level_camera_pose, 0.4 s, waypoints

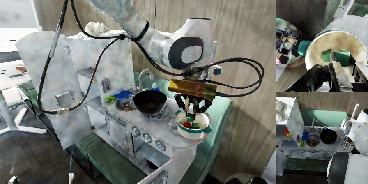R 208 340 499, 9 99 6, -85 5 52, 26. Camera 880, 0 43 90, 100 0 0
R552585375509599506415505552026

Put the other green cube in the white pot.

R551591375509599507415504552000
